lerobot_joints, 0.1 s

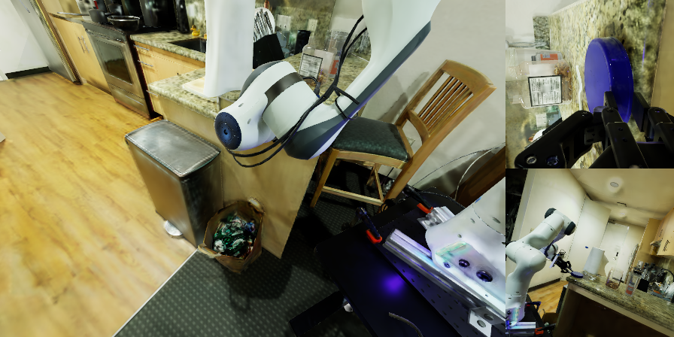R joints 19 32 38 -114 -73 76 59, 475 225 15, 48 -83 -29, -14 25 -96, 22. Camera 22 617 310, 65 -36 -67, -43 -90 7
{"j1.pos": 18.8, "j2.pos": 31.8, "j3.pos": 37.5, "j4.pos": -114.1, "j5.pos": -73.4, "j6.pos": 76.0, "j7.pos": 59.0, "grip.pos": 25}

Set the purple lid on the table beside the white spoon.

{"j1.pos": 17.4, "j2.pos": 30.9, "j3.pos": 37.5, "j4.pos": -115.5, "j5.pos": -74.0, "j6.pos": 78.0, "j7.pos": 58.8, "grip.pos": 0}
